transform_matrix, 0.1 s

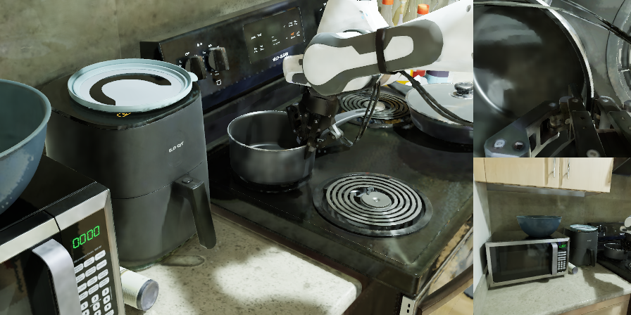R 689 -430 82, 23 -4 -97, -96 17 -24, 11. Camera 242 533 648, 47 -74 -48, -84 -54 0
matrix: -0.173 -0.957 0.232 0.689 -0.985 0.168 -0.041 -0.430 0.001 -0.235 -0.972 0.082; gripper: 0.011

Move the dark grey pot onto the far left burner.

matrix: -0.173 -0.956 0.236 0.689 -0.985 0.170 -0.033 -0.427 -0.009 -0.238 -0.971 0.077; gripper: 0.051
